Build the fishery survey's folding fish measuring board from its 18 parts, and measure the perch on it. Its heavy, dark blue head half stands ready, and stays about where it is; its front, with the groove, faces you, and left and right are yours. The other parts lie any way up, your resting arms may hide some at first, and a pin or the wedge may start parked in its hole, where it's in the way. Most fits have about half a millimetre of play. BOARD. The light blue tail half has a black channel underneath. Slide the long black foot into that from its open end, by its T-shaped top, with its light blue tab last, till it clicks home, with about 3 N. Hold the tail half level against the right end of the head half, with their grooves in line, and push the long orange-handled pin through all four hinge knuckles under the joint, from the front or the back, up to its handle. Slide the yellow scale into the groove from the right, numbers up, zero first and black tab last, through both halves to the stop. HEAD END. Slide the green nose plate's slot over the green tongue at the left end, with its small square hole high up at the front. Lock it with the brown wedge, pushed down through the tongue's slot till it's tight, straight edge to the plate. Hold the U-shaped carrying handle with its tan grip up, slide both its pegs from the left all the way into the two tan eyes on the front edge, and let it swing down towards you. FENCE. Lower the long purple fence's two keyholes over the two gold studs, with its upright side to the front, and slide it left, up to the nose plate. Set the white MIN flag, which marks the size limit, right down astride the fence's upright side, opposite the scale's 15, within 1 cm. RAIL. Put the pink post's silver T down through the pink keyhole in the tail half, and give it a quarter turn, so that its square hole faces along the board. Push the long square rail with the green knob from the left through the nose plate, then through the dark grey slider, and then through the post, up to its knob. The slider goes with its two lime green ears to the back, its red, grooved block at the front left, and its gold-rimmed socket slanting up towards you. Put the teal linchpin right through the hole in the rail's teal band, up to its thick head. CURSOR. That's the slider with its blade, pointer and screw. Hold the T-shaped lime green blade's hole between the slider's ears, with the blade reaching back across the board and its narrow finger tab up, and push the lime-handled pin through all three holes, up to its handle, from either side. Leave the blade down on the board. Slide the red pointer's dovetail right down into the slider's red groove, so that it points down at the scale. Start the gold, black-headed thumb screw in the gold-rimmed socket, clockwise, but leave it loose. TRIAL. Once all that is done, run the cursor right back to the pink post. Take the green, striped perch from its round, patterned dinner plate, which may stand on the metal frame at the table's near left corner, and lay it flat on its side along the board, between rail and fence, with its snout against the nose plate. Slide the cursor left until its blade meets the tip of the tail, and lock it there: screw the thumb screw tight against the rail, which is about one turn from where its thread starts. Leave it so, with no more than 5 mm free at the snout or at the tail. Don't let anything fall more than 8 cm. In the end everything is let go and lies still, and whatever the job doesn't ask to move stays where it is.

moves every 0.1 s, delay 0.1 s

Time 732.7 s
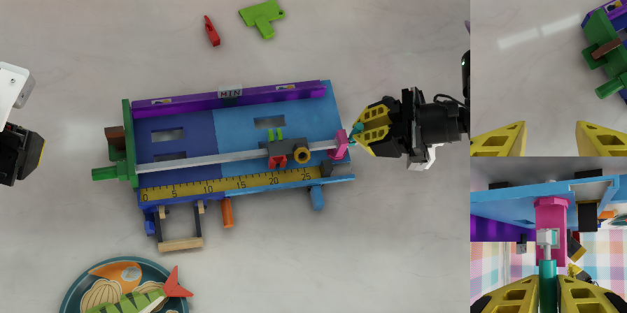C566 R550688344413548509490500401011 L436672332516586548595500468035

R500508500
R500510500
R500512500
R500513500
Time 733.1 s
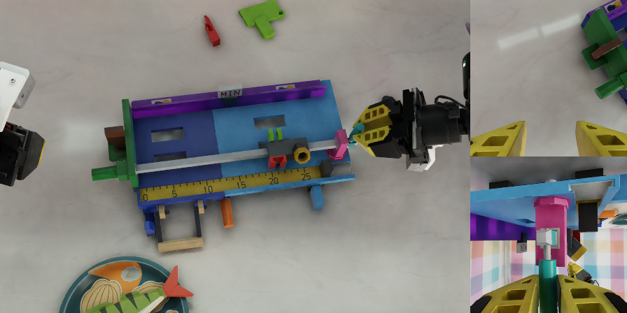C566 R550688344412547510489501401011 L436672332516586548595500468035

R499513499498499497490
R499513499498499497490
R499513499498499497490
R499513500498499497490
R499513500498499497490
R499513499498499497490
R499513499498499497490
R499513499498499497490
R499513500498499497490
R499513500498499497490
R499513499498499497490
R499513499498499497490
R499513499498499497490
R499512500498499497490
R499511500498499497490
R498509500498499497490
R498508500498499497490
R497507500498499497490
R497506500499499497490
R497508501499499497490
R497509501499499497490
R497510501499499497490
R498512501499499497490
